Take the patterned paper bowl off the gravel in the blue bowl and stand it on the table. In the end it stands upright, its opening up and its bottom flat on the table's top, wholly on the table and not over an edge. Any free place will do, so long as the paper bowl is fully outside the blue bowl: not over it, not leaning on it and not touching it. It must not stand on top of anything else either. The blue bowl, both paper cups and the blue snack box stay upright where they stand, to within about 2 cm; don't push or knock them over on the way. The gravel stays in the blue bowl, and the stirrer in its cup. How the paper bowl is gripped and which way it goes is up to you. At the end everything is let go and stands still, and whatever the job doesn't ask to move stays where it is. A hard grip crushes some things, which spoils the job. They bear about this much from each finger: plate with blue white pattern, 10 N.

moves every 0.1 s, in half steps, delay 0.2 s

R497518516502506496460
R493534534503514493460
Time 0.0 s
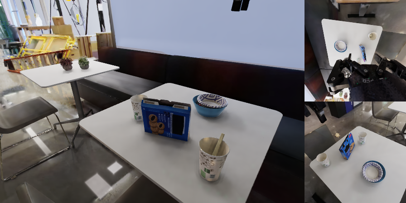C526 R561502385495599509439504421088e647431294

R490554555506520487460
R486568571509526485460
R482574580511528481460
R481572584511528481467
R478568585511528481476
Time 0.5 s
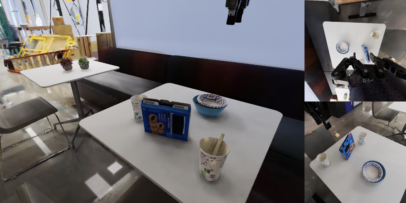C526 R560509390500599510433508427054e643430298

R477564586511528481485
R479564587511530481494
R479566587511530481500
R477566586513530482500
R477568586513528482500
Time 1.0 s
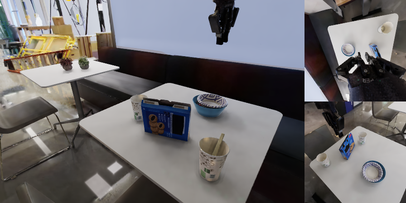C526 R558525403515598514422520441025e629431310

R477568586513528482500
R477568586512528484500
R477570586512528484500
R480570585510530483500
R481570584511530481500
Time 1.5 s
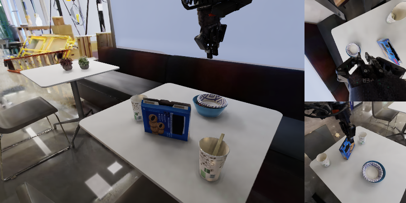C526 R556539415528595516416532457025e615436322

R485572584511530481500
R488572583510530478500
R489570581510530478500
R488570578510530478500
R488570578513530477500
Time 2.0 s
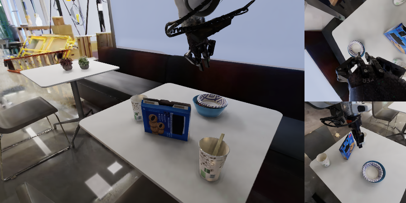C526 R554553427539591514413541473025e602446335

R487572575513528477500
R487574574513528477500
R488576572513528477500
R489576570513528477500
R492576565513528477500
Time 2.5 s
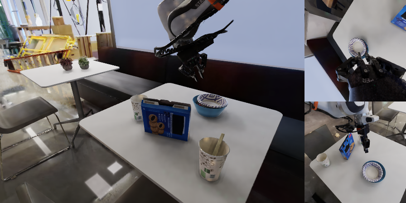C526 R553569437550586510414551490025e591462346

R492572558510528478500
R492566549509524480500
R489554541509522485500
R486538529507516490500
R488530521506514492500
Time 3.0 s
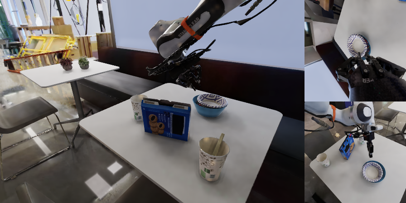C526 R554582445560580507420560504025e583479354

R491522515505512494500
R493518510504512495500
R494516508504512495500
R495514506502512496500
R496514505502510496500
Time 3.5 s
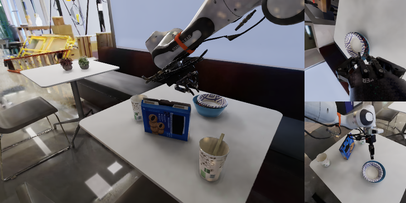C526 R554589448564576505424564511025e580493357

R497516505502510496500
R497514505502510496500
R497508505503508499500
R496502505502506501500
R496498503
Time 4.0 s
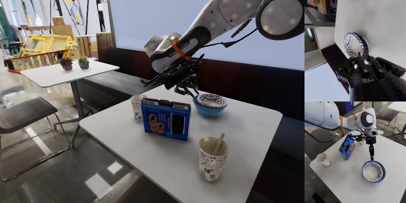C526 R554592449567575504426565515025e579499358

R497494501
R497494501
R498496499
hold
hold
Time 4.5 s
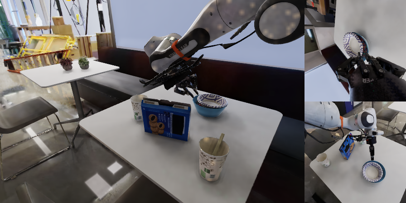C526 R554591449566575503426565516025e579501359

hold
hold
hold
hold
hold
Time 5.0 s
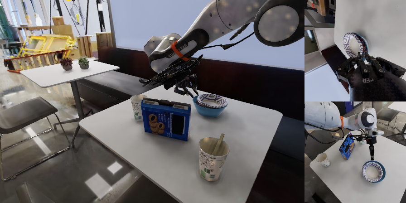C526 R554592449566575503426565517025e579502359

hold
R512512497
R523526493
R536540495
R544550496
R548548496
R548540496
R537530493499498502492
R528520491499498502492
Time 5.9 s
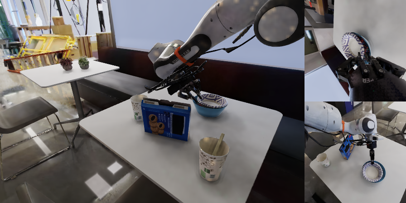C526 R561600449567574502427566517025e580501360

R516506490501496503485
R508498493501496503492
R509498491502496501493
R506496492
R505494494
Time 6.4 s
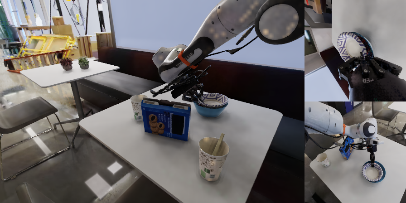C526 R564603449567574501427566517009e581500360

R503494493
R507494490
R512500488
R516506485
R515514487
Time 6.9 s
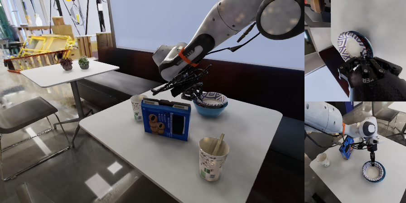C526 R562601450565576503425564517009e581498360

R511508492
R504498497
R499474502
R496452503
R495426502
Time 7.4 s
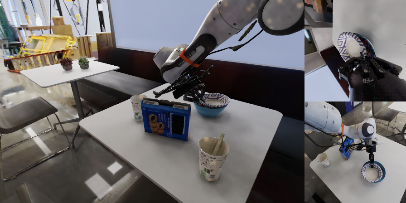C526 R565602448567574503427566516009e581495359

R498406499
R500424496
R503448493
R505476494495500497500
R507494494493500497500
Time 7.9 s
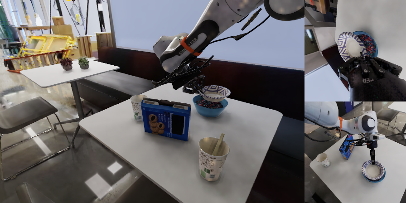C526 R563590449565575504425564518009e582488358

R508498497493500497500
R505498498495500497500
hold
R498498504
R497498505
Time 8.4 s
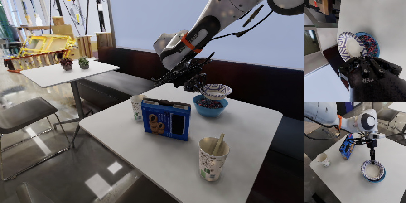C526 R564589448566575503426565517009e582487357

R497500507
R497502507
R496506505
R496508503
R497508501
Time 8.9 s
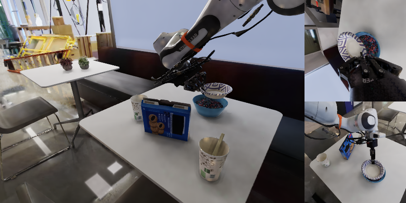C526 R564588448567574503426566517009e582487357

R497506501
R498504499
hold
hold
hold
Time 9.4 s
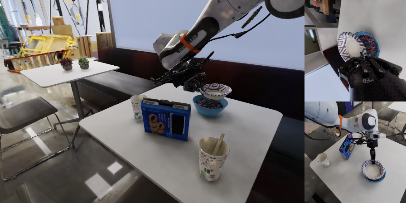C526 R564589448566575502426565517009e582488357

hold
R520498494500492500500
R541496488500486500500
R568494481499476502500
R591488472499470502500
R597482464499468502500
R601480450498466504500
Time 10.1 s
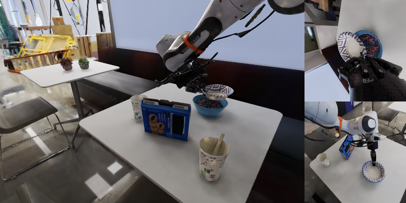C526 R570591450566575506425565511009e584483356

R602484444499464506500
R596486441499464506500
R596492437497462505500
R595498434497462507500
R588502435497462507500
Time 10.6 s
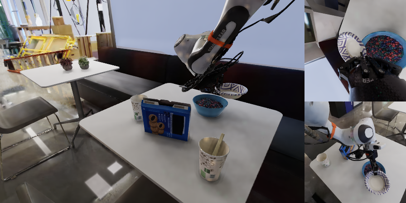C526 R588590447564575518424565498009e590467352

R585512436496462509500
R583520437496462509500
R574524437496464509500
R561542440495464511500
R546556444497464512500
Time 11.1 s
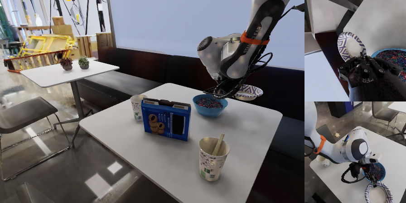C526 R604592444559575528426565483009e596458349

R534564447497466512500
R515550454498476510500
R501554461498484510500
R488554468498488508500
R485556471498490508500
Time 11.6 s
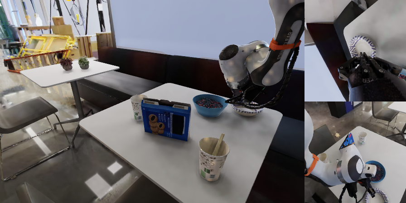C526 R615601439552577537429563469009e598458350

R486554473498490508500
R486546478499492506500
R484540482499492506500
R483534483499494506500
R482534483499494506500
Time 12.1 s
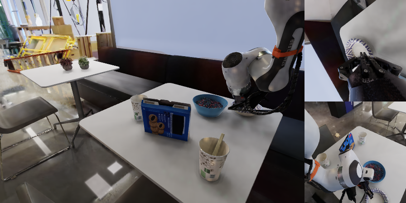C526 R615607438550578538429562466009e597461352

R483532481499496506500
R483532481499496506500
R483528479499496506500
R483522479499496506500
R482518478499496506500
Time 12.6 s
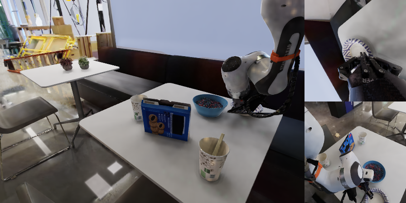C526 R615611438550578538430562466009e595464353

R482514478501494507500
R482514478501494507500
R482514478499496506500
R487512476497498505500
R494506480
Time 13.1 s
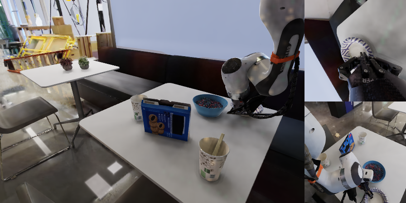C526 R614612438549578540429562465009e594465354

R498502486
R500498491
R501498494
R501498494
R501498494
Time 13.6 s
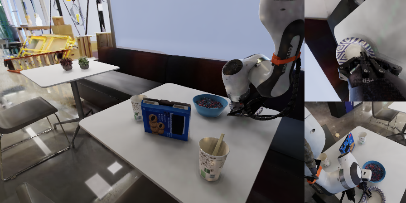C526 R613613436547579539429560464009e594465353

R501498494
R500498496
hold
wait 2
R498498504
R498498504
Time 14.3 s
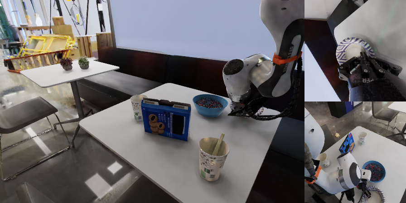C526 R613613435547579539428560464009e594464353

R498498504
R498498504
R498498504
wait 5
R502490501
R502482501
R500462500502498496500
R500448496501496494500
R494438484500490487516
R486434473499484479516
R472446460500480476514
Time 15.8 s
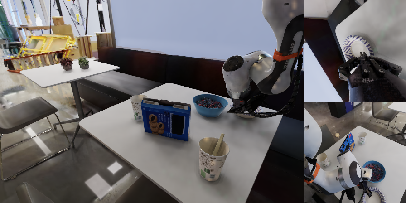C526 R612609437547579540429560464010e595462352

R463462456500480476505
R465476457501482478500
R474484466501486483500
R484492473501490485500
R491496481501492487500
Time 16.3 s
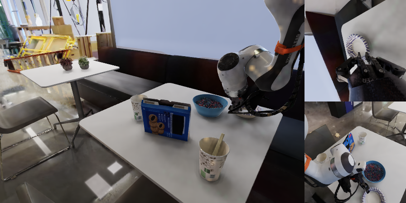C526 R605602431551573545441568456025e594457345

R492498483501494489500
R494498484502494490500
R492500485502494490500
R492500485502494490500
R493502486502494492500
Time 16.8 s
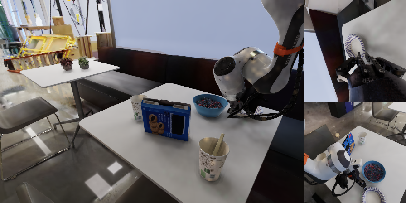C526 R603602428552571547446570454025e592457343

R498500490503496493500
R501500494503496495500
R504500497504498495500
R504498500
R504498500
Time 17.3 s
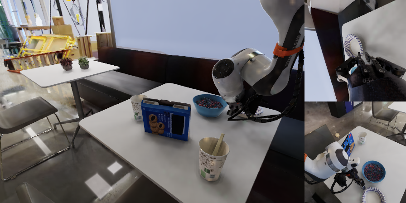C526 R602603426552571548448571452025e591457342

R504498500
hold
hold
hold
hold
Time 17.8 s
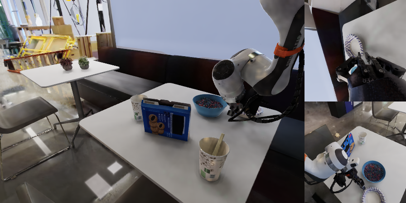C526 R602602426553569549449572453025e591457341

R503504504
R501504503
R499504502
R497504501
R497502501
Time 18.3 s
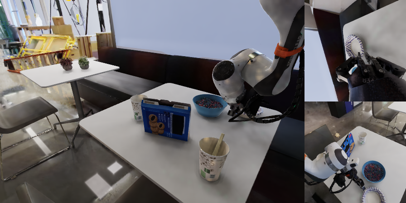C526 R602602426554569549449573454025e590457341

R496502503
R496502503
R496502503
R506516510499500497500
R515530516500500496500
R527542524
R532548531
R533550533
R530548534
R519536526
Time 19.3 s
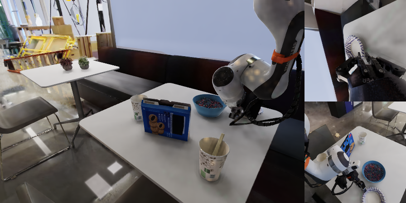C526 R606607429556566550452575454025e587462344

R512528521498500504492
R506522516498500504492
R502516510498500504485
R501512507498500504492
R500510504498500504493
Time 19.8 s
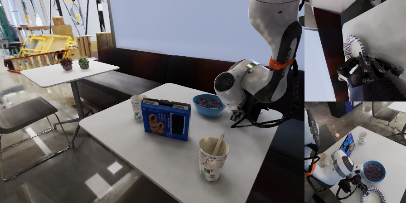C526 R610612432557566550452575455015e586467347

R501508503
R501508503
R501506503
R502504501
hold
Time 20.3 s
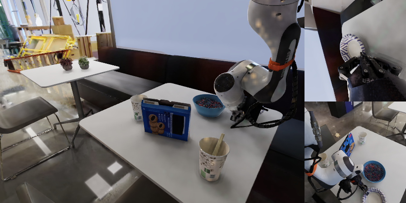C526 R610612433556566550452575454009e585467348

hold
R496502498
R496496498
R496492498
R496474498
R497458496
R499458497
R501460494
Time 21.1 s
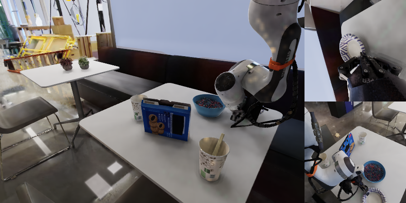C526 R610612433555567550451574454009e586467348

R507468490
R510474487
R513476486
R512476488
R510478489
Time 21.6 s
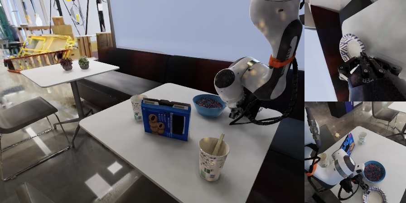C526 R608610434554568550450574454009e587465347

R506482492
R503490493
R502496496
hold
R498504499
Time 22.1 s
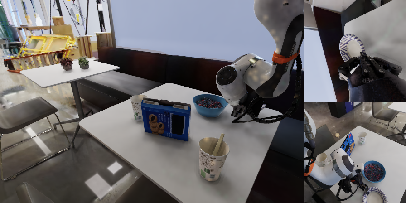C526 R610607433555567549451574454009e589463346

R497504501
R497504501
R497504501
R497504501
R499504502
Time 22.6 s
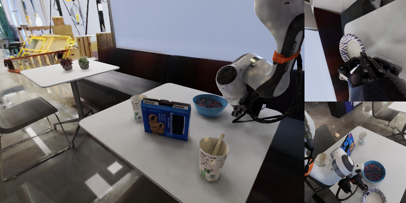C526 R610607433555567549451574454009e589462346

R501504503
R501504503
R501504503
R501504503
R501504503
R500504504
R498502504
R497500505
R497500505
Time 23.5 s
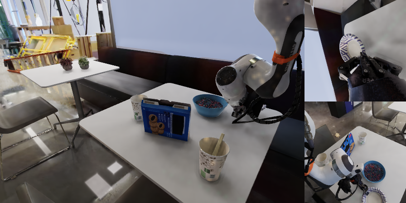C526 R610607432556567549451574454009e588463346

R498500504
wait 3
R511498496495500506500
R522496491492500512500
R527504489488500516500
R530510483485498517500
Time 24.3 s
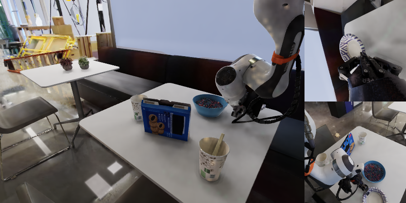C526 R610607433555567549451574454009e589463347

R525512481486498516500
R517512482489496515500
R510508483490496513500
R505508485490494511500
R501510487493496510500
